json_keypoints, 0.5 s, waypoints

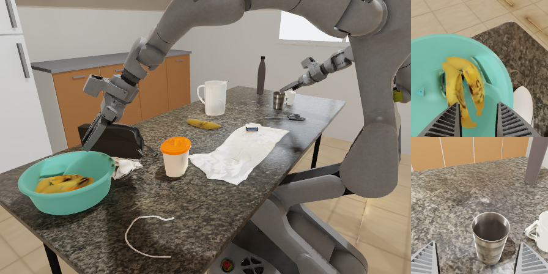R 396 -558 138, 77 -25 -58, -32 -95 -2, 100. L 650 539 145, 40 46 -80, 83 -56 9, 45. Camera -111 962 505, 53 -75 -40, -81 -58 0
{"right": {"points": [303.4, -528.2, 207.9, 415.2, -501.0, 139.0, 377.2, -614.4, 136.5]}, "left": {"points": [602.4, 484.1, 240.9, 676.9, 521.1, 148.4, 622.8, 557.5, 142.5]}}

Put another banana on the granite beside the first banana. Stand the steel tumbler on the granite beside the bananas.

{"right": {"points": [314.6, -550.0, 209.9, 424.6, -527.3, 137.0, 383.0, -638.7, 136.6]}, "left": {"points": [593.8, 533.7, 181.2, 664.5, 585.1, 92.3, 603.7, 614.5, 86.8]}}
